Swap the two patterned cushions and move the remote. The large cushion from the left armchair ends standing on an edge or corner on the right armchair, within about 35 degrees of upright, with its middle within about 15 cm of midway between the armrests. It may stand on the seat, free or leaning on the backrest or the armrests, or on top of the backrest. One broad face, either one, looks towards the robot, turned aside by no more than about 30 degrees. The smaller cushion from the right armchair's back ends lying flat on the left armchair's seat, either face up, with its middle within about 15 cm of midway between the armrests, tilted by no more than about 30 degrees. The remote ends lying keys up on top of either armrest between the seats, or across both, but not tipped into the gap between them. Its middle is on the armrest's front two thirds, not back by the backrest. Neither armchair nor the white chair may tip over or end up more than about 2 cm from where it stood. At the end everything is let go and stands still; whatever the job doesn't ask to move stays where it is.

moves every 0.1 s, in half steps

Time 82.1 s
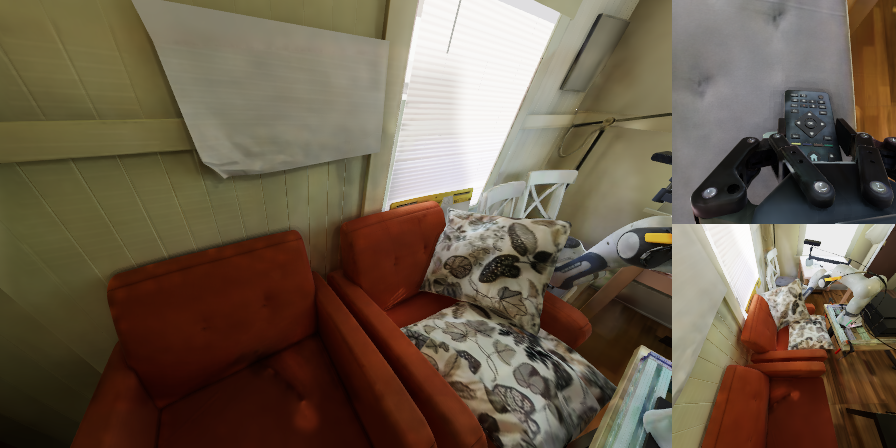C531 R778698445542588520548498412054e713572350

R490564485501502507490
R488570485501502507490
R489568483503502508490
R487572482503502508490
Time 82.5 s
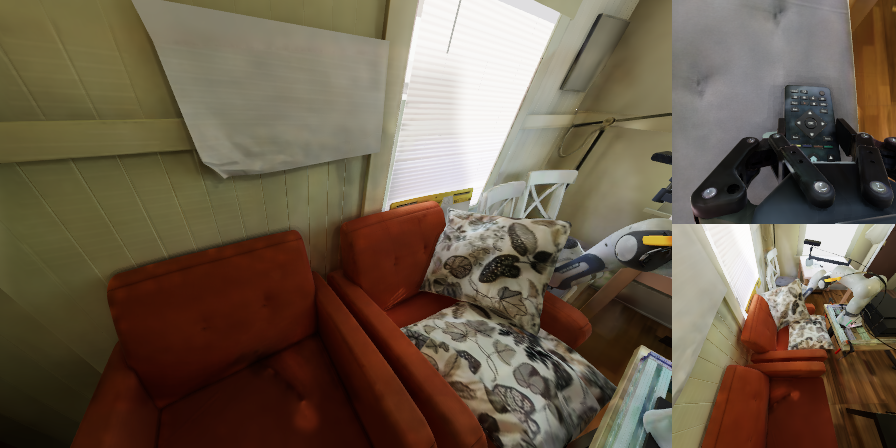C531 R777700445542588520547497412055e712574349

R488574480503502508490
R490564484503502508490
R493554487503502508490
R495542488503502508490
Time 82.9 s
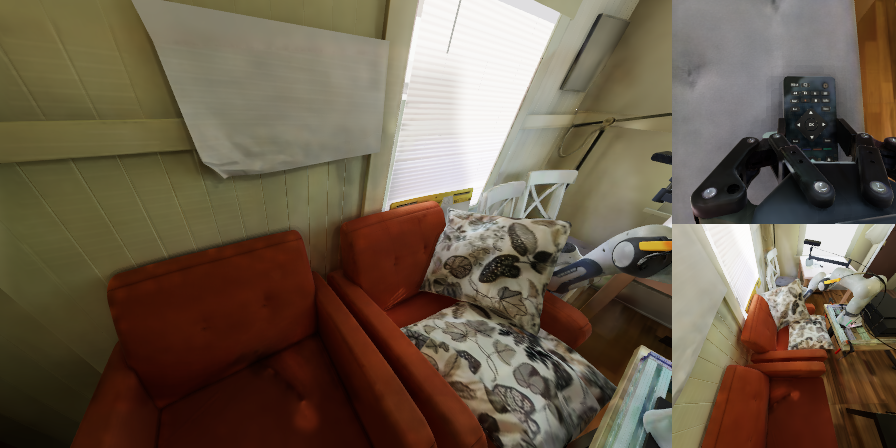C531 R776704444542589520547497412055e712578348

R497538489503502508490
R495538488503502508490
R495538488503502506490
R495538488503502506490
R495538488503502506490
R495538488503502506490
R495538488503502506490
R495538488503502506490
R495538488503502506490
R495538488503502506490
R496528491503502506490
R499520493503502506490
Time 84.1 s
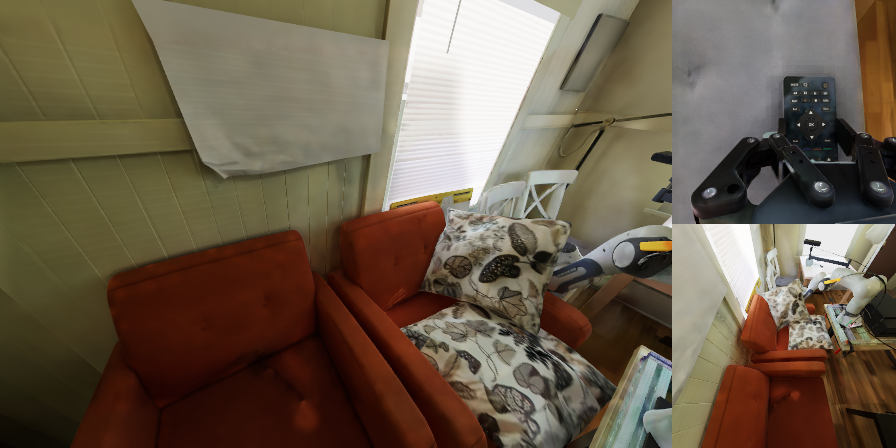C531 R777704444542589520547498412054e712578348

R499520493503502506533
R497520492503502506533
R497520492503502506533
R497520492503502506527
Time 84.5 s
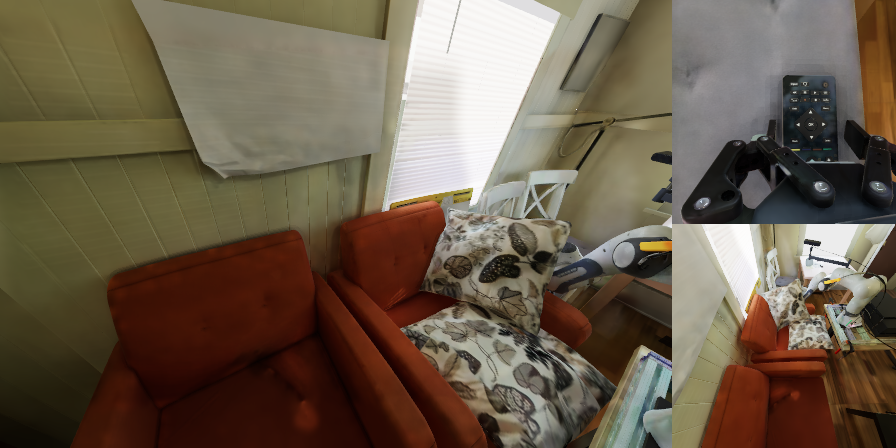C531 R777704444542589520547498412078e712579348

R497520494503500506515
R497518494503500506500
R497516496503500506500
R497510501
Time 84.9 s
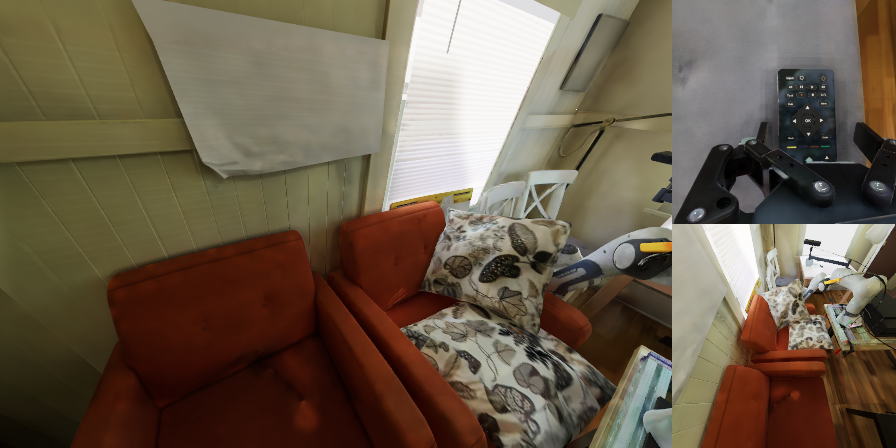C531 R776706442540590520546499411087e713579347

R500504504
R501498507
R501496507
R502498505
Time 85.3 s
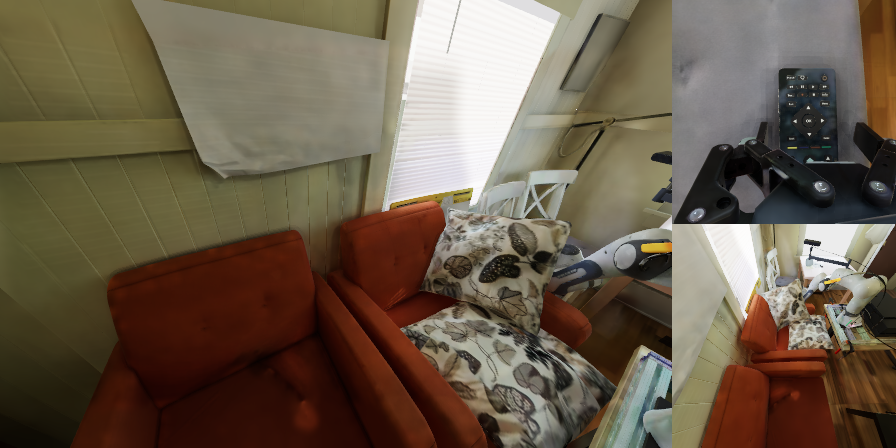C531 R776707443539590521547501411087e713580347

hold
R498480499
R496460498
R496440495
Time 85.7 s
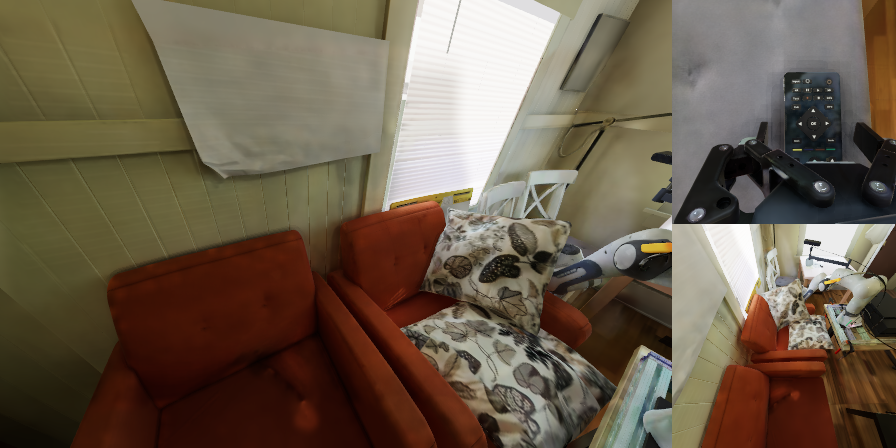C531 R776705445538589523547502412087e713579347

R493424487
R492412480494502499500
R489408474492502498500
R487428468492504498500
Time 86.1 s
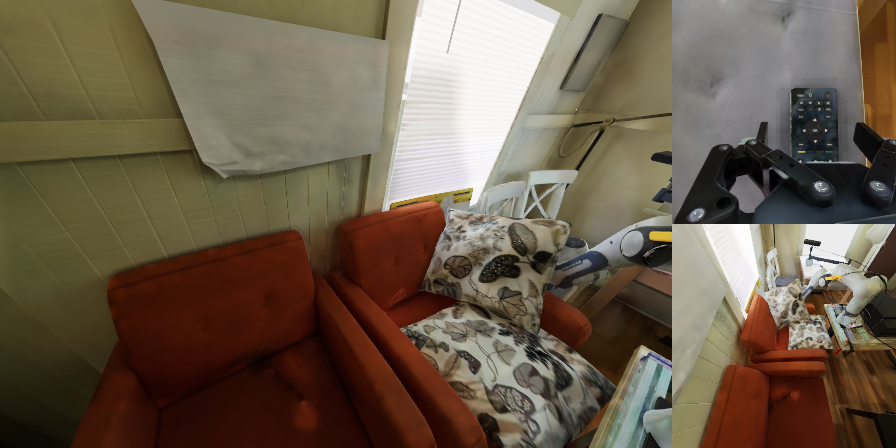C531 R777696447538589525548503412087e714570349

R486450466491504500500
R488470467492504498500
R490482468494504499500
R493486471495504497500
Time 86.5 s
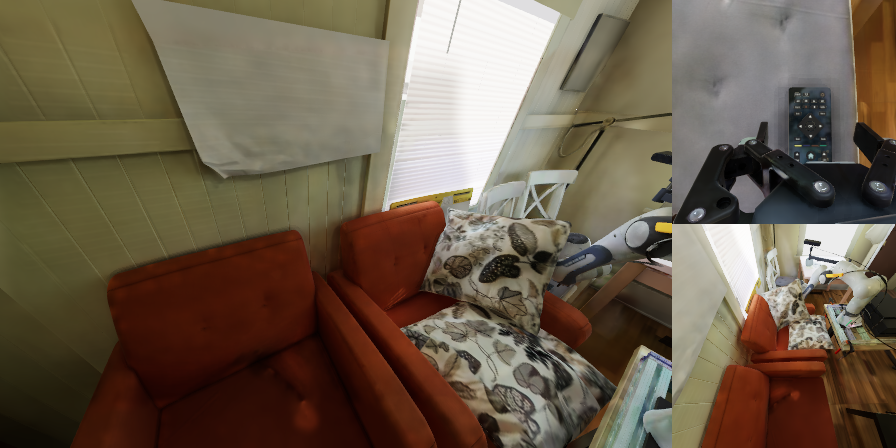C531 R776693445538590523548503412087e714564350

R492486476495504497500
R494486477495504497500
R492492476494504499500
R492504473495504502500
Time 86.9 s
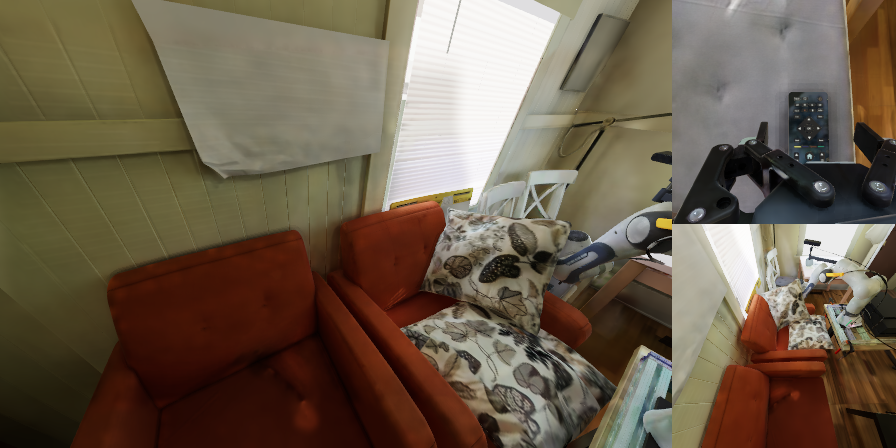C531 R776689446540589523548501412087e713561351

R492514473494502503500
R493518478
R498516487
R499510497
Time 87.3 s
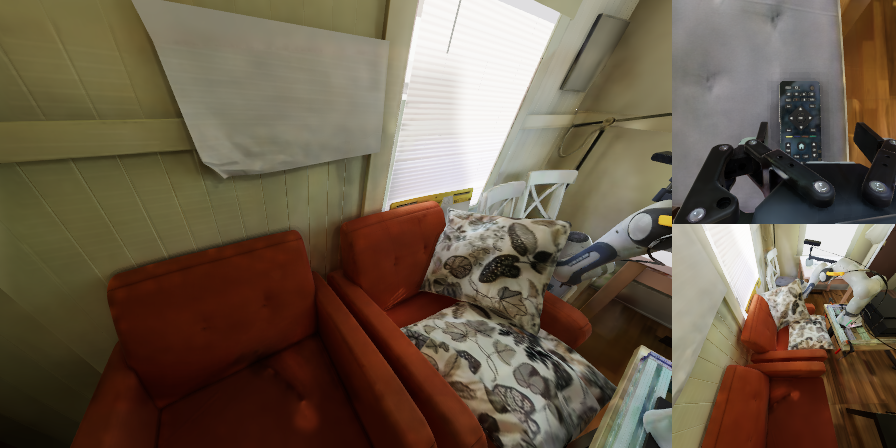C531 R775691442539590520547500412087e713559352

R503504504
R503502506
R503502506
R503500506
R503500506
R503502506
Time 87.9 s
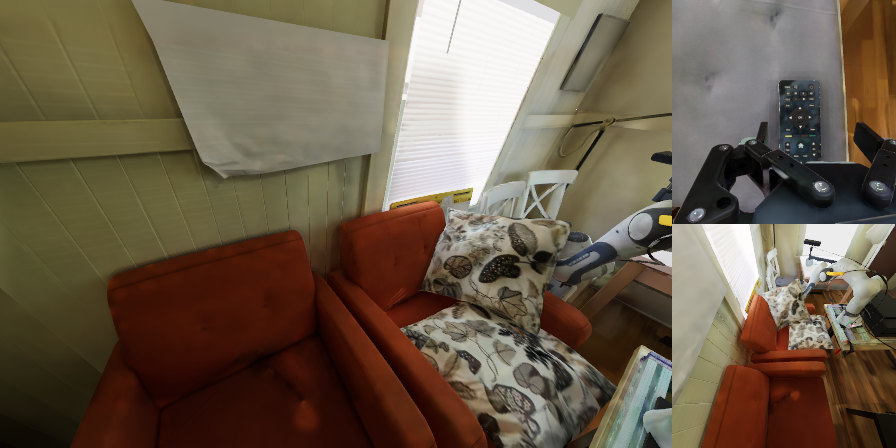C531 R775691442539590520546500411087e713559351

R503502504
R503504504
R501506503
R499506502
R499506502
R499506502
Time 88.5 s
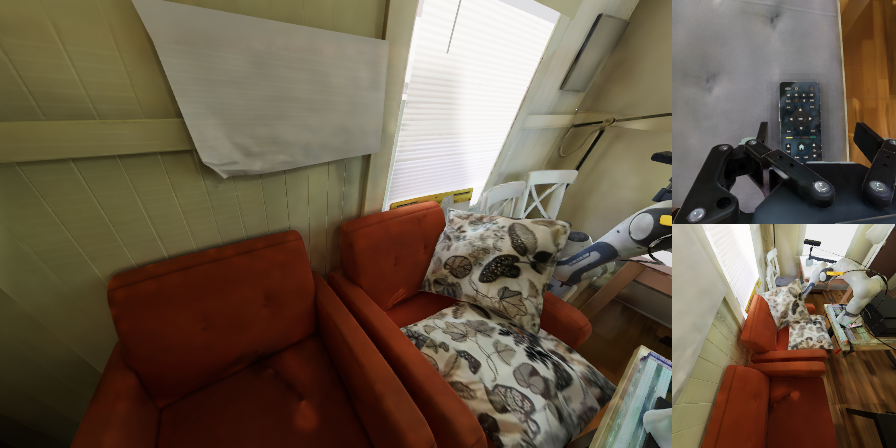C531 R775690442539590520546500411087e713559351

R501504503
hold
hold
hold
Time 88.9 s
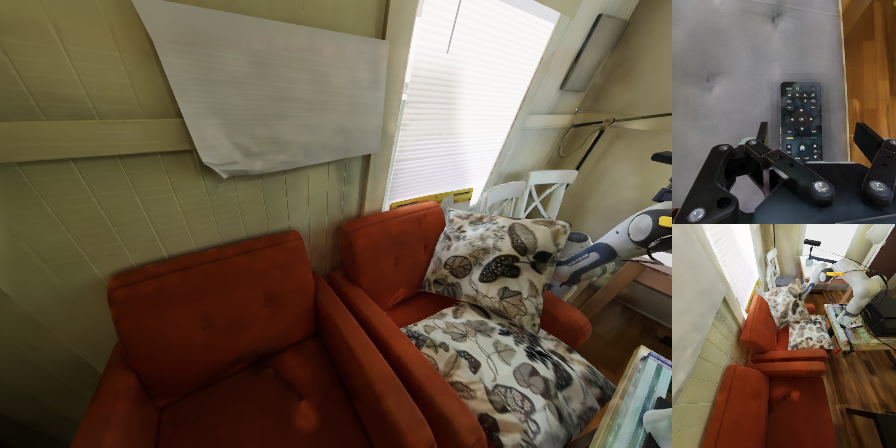C531 R775691442539590520547500412087e713560351

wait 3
R510484494
R520470492
R538438484
R551410477502502501500
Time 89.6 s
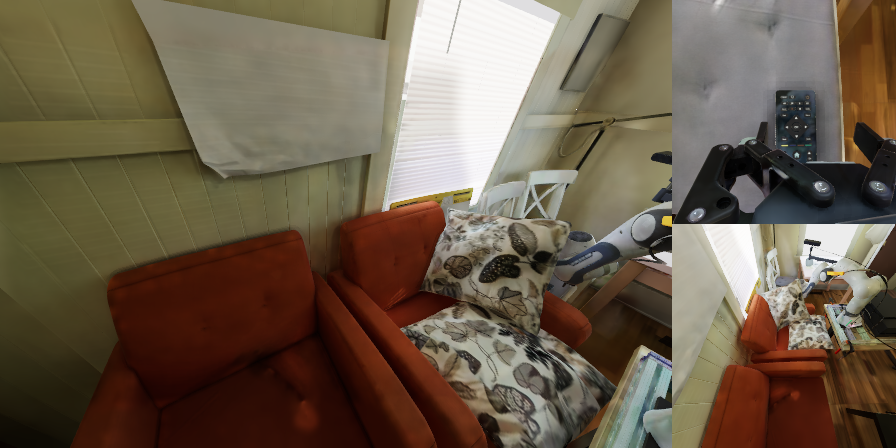C531 R780688442540589521547500412087e715558350

R555380456501508503500
R549364433499512506500
R531358406499518511500
R514358388498522512500
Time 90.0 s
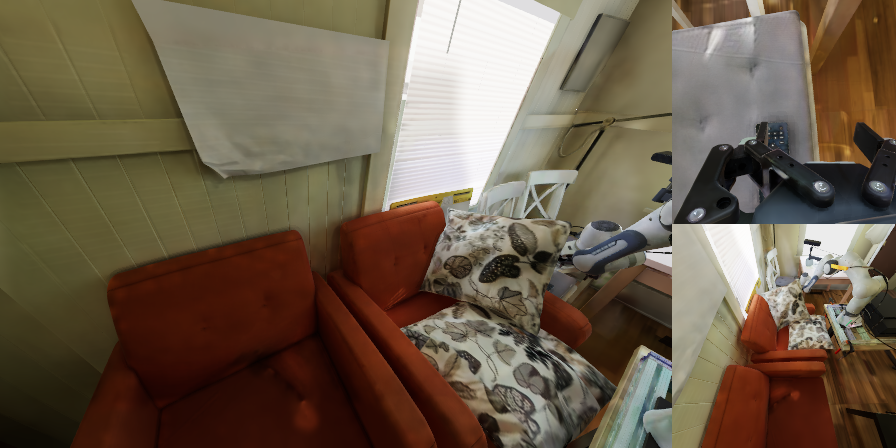C531 R792671437541589521541502409087e720545347

R487368374498532517500
R466378367499540520500
R440400374502550522500
R424418381503556524500
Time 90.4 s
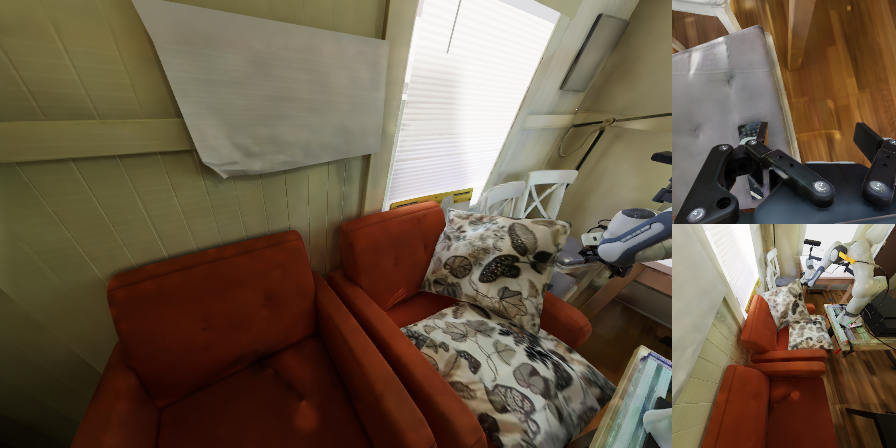C531 R794656423539591515526505403087e720525341

R415432390503558524500
R416438393503560524500
R418440398504560522500
R417438400504562522500
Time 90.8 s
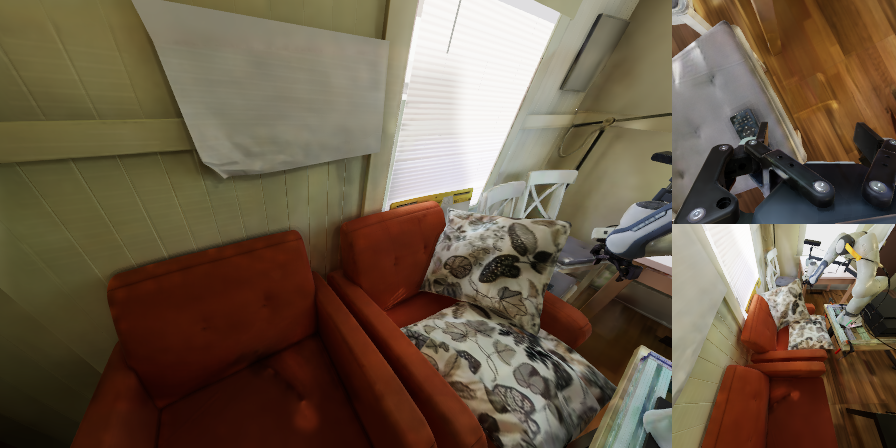C531 R786649412532594508499509400087e716512336

R413434403504560522500
R409432403503560524500
R401428405505560525500
R394426406507558526500
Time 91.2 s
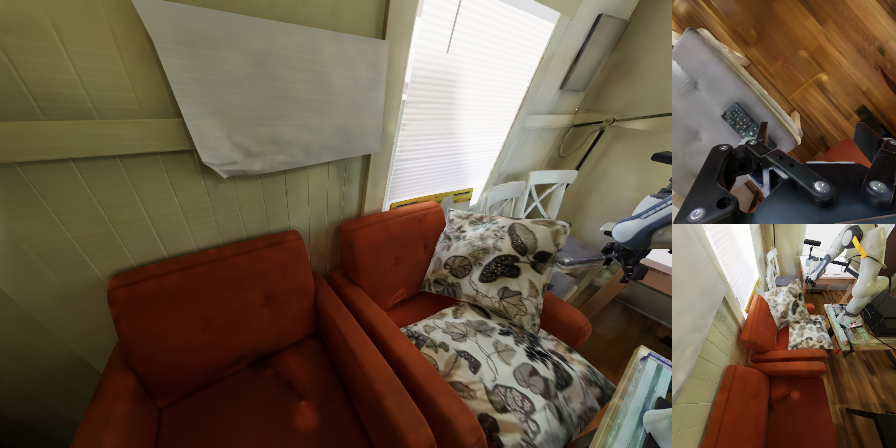C531 R777641403524597503472510405087e712502330

R385424408508558527500
R381424408509558530500
R374422409509556530500
R368422411509556530500
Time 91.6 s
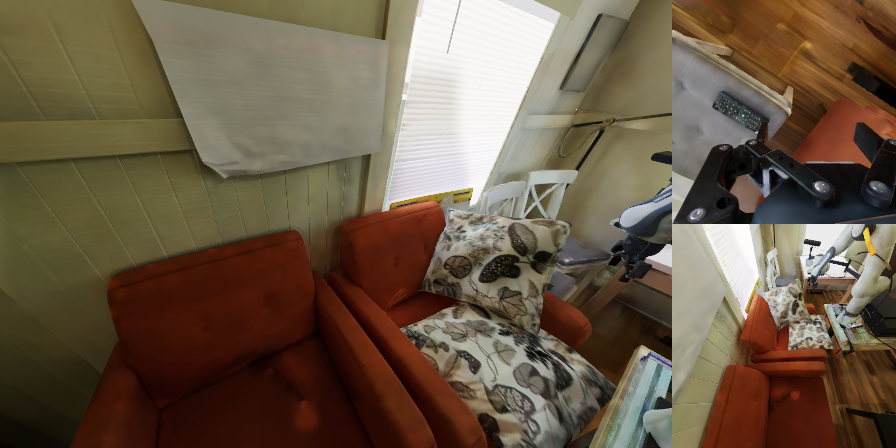C531 R763633395511599503448509415087e706491321

R366420412509556530500
R363420412511554531500
R359412415513550532500
R358402417515546532500
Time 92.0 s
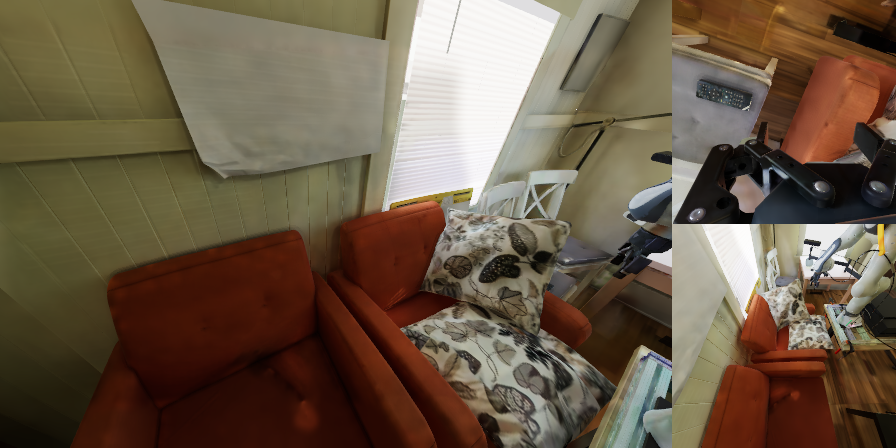C531 R745623388496600508428503430087e697482309

R361390425519532533500
R366378432522520532500
R376368444527508530500
R381364456530498529500
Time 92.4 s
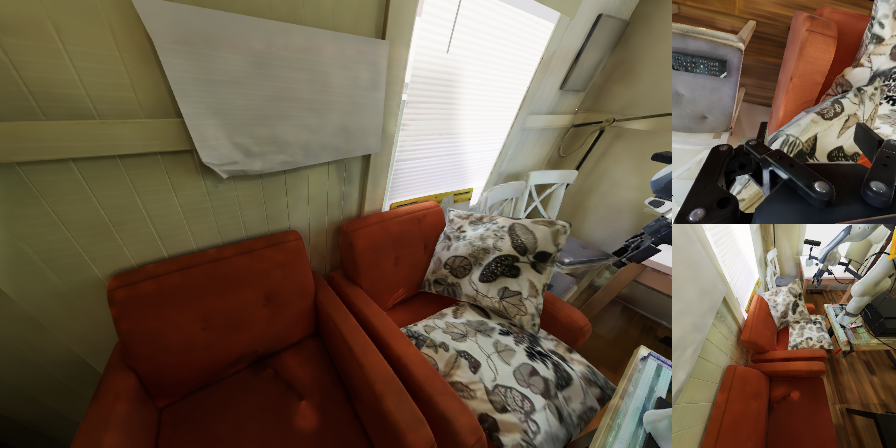C531 R727607384480596520423497436087e683475295

R392370466532492526500
R399378474533490524500
R412398479529492522500
R422416481526492520500
